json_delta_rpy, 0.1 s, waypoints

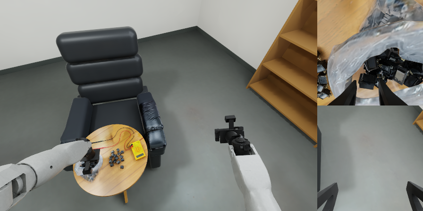R 589 -299 284, 78 -11 -62, 0 -99 17, 89. L 503 450 59, -1 -1 -100, -11 99 -1, 28. Base. Camera 160 60 1022, 63 0 -78, 0 -100 0

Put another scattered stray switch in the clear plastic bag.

{"left": {"position": {"x": -0.3, "y": 2.0, "z": 0.1}, "rotation": {"roll": 0.2, "pitch": 0.2, "yaw": 0.0}, "grip": 0.30}}
